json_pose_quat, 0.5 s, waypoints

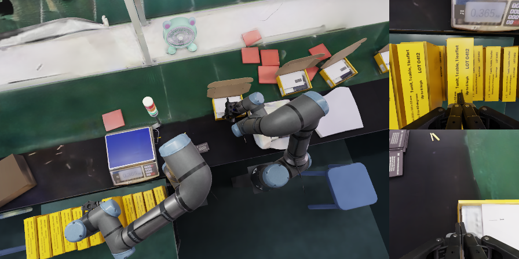R 432 -90 52, 3 50 -87, 100 -6 0, 4. L -29 657 282, 0 0 -100, 4 -100 0, 0. Camera 30 210 1485, 24 -6 -97, -21 -98 1
{"right": {"position": [0.432, -0.090, 0.052], "rotation": [0.178, -0.704, -0.662, -0.186], "gripper": 0.004}, "left": {"position": [-0.029, 0.657, 0.282], "rotation": [0.002, 1.000, 0.018, 0.001], "gripper": 0.000}}

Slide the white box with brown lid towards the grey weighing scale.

{"right": {"position": [0.454, -0.029, 0.057], "rotation": [0.182, -0.688, -0.677, -0.185], "gripper": 0.000}}
